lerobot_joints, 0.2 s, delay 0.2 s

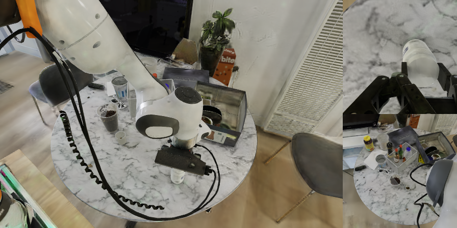R joints -12 27 -18 -127 22 152 -69, 456 -291 99, -1 1 -100, -34 94 1, 46. Camera 131 -473 735, 59 41 -70, 59 -81 3
{"j1.pos": -12.4, "j2.pos": 27.4, "j3.pos": -18.1, "j4.pos": -126.7, "j5.pos": 21.9, "j6.pos": 152.4, "j7.pos": -68.6, "grip.pos": 52}

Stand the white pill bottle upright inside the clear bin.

{"j1.pos": -4.4, "j2.pos": 19.9, "j3.pos": -21.0, "j4.pos": -128.7, "j5.pos": 15.7, "j6.pos": 148.1, "j7.pos": -57.7, "grip.pos": 7}
